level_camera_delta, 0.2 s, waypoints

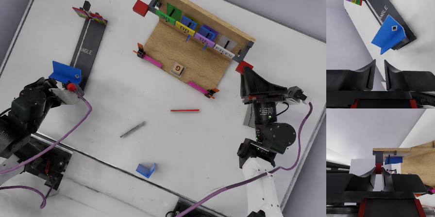R 231 652 123, -8 0 100, -1 100 0, 17. L -370 754 106, 6 70 72, 34 66 -67, 29. Camera 865, 0 100 3, 100 0 0

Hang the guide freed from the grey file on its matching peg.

R500500500500500500501 L506507505502534528504
